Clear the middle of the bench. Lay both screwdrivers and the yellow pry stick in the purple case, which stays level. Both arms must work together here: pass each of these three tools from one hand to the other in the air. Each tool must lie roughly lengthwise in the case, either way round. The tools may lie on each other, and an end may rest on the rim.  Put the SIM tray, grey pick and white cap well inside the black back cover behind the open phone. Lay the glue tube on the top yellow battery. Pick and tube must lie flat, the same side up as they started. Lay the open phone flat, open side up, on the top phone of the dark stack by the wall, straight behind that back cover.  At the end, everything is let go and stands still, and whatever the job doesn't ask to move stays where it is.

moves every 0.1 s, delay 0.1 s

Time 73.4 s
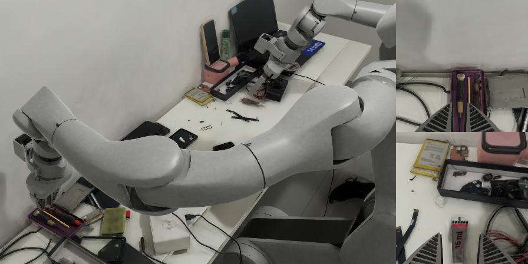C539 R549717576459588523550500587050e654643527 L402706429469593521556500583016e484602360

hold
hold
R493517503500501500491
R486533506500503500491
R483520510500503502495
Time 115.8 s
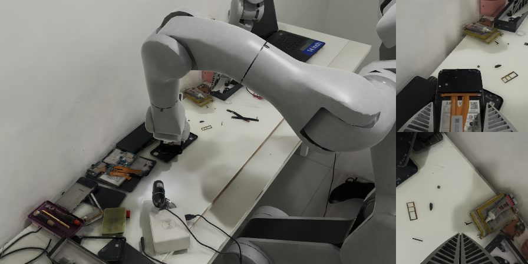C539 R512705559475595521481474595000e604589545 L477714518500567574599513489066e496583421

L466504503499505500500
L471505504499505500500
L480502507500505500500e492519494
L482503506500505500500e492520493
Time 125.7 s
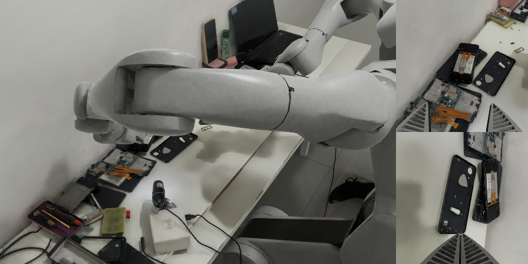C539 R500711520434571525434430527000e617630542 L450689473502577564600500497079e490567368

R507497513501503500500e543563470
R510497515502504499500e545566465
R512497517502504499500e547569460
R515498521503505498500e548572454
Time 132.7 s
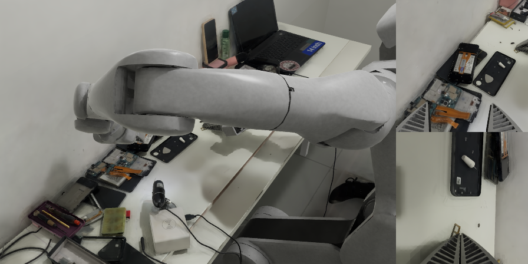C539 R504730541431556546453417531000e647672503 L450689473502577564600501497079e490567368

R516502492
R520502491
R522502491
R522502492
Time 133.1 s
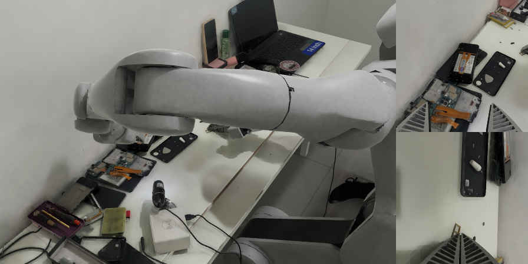C539 R509730537431556545453417531000e651671502 L450689473502577564600501497079e490567368

R521502492
R521502492
R522502491
R522502491
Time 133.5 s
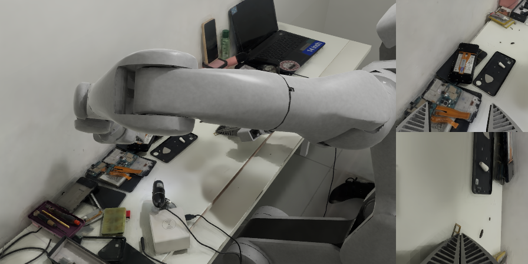C539 R517730533431556545453417531000e658668501 L450689473502577564600501497079e490567368

R522502491
R522502492
R522503492e518493490
R521503491e518494489
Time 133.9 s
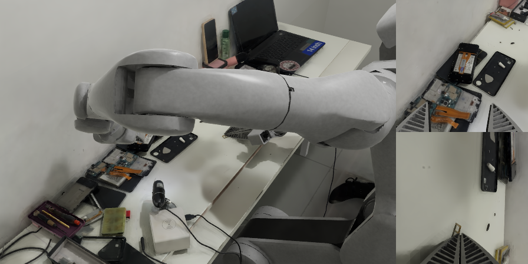C539 R525730530431556546453417531000e664665500 L450689473502577564600501497079e490567368

R521503487
R521502488
R520503492
R518503493
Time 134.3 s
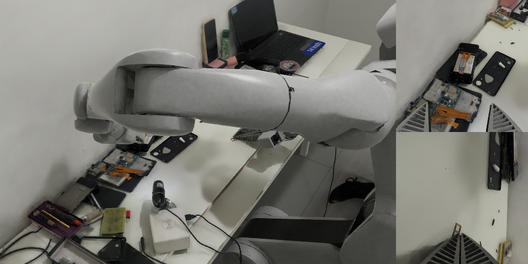C539 R531730526430556545453417531000e670662497 L450689473502577564600501497079e490567368

R515502495
R512502496
R507502499e506499493
R504502500e503501493
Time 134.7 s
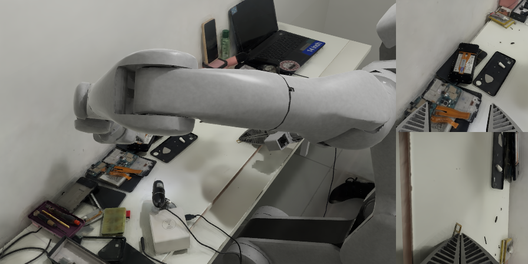C539 R535730524431556545453417531000e673660496 L450689473502577564600501497079e490567368

R503503499
R502502500
R502502500
R502502500
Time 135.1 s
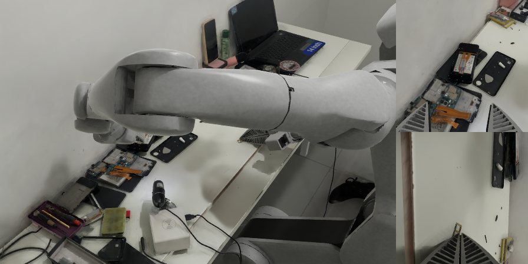C539 R535730524431556546453417531000e674660495 L450689473502577564600501497079e490567368

R502502500
R502502500
R505502498
R509502496
R514502494
R518502493
R520503493e514490490
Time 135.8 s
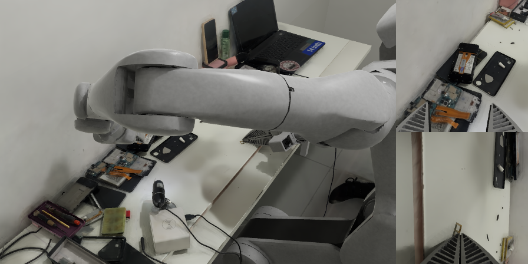C539 R539730522430556545453417531000e677658493 L450689473502577564600501497079e490567368

R520503493e515490489
R518503490
R515502491
R512502494
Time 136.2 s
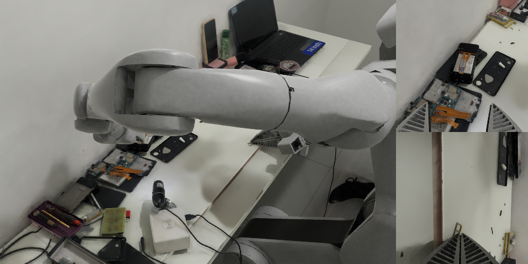C539 R545730519431556545453417531000e681654491 L450689473502577564600501497079e490567368

R510502496
R507502499
R504502500
R503502501
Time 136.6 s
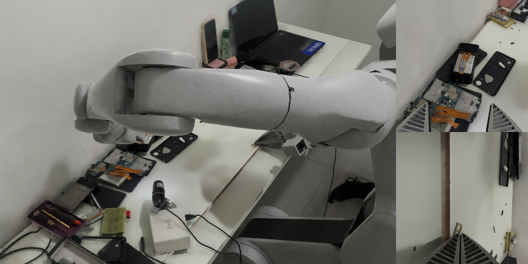C539 R547730518431556545453417531000e683653490 L450689473502577564600501497079e490567368

R502502501
R502502501
R502502501
R502502501
R502502501
R504502500
R505502499
R506502498
R506502498
R505502499e504499493
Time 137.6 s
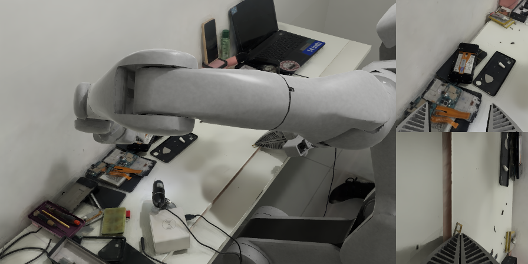C539 R548730518431556545453417531000e683652490 L450689473502577564600501497079e490567368

R504502499e503500493
R503502499
R502502500
R502498500
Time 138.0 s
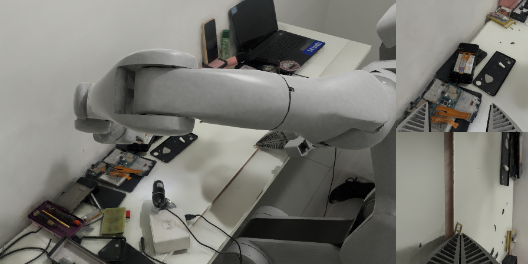C539 R548730517431556546453417531000e684652489 L450689473502577564600501497079e490567368

R502494500
R502489501
R500483503
R507486495505501507516
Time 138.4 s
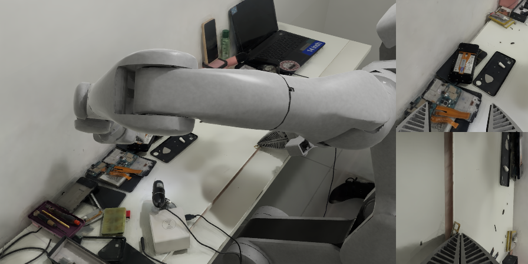C539 R549727516431557545452418532000e686650487 L450689473502577564600501497079e490567368

R514491487510501514516e518491466
R517508484507500510511
R513517489503500505500
R505513496502500503500
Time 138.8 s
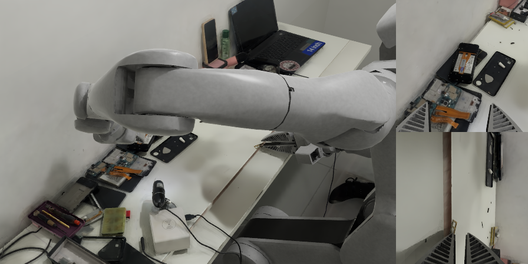C539 R553727513424542550465409523014e689649480 L450689473502577564600501497079e490567368

R501510498
R499504500
R497499502
R498497502
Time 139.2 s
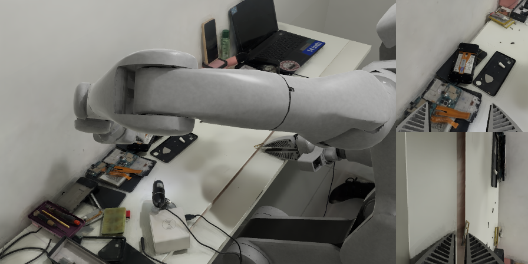C539 R554730512424541550466409523014e689650478 L450689473502577564600501497079e490567368

R498497502
R498497501
R498497501
R498497501
R499498501
R499498501
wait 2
R496499503
R492499504
R491499505
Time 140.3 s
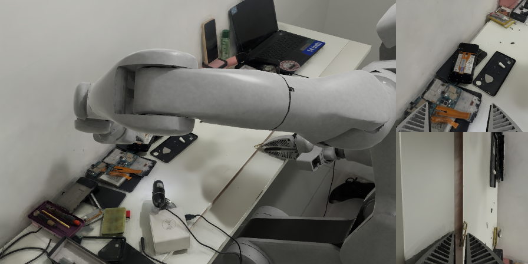C539 R553730513424541550466409522014e688651478 L450689473502577564600501497079e490567368

R493499505
R496500503
R497500502
R499501501500500499486
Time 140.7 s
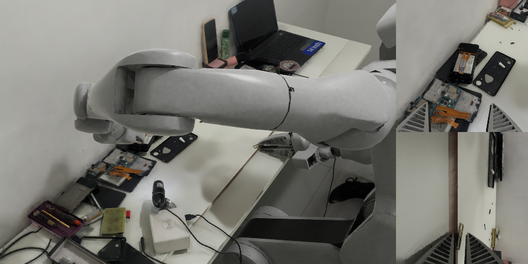C539 R550729514424540550466409522014e687652479 L450689473502577564600501497079e490567368

R500501500500500499486
hold
hold
hold
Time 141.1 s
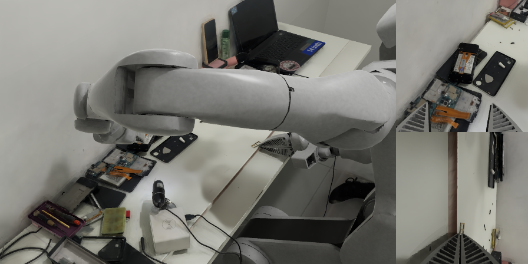C539 R550729514424541550466409522000e687652479 L450689473502577564600501497079e490567368

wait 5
R500495500
R500490500
R501480500
R502473500
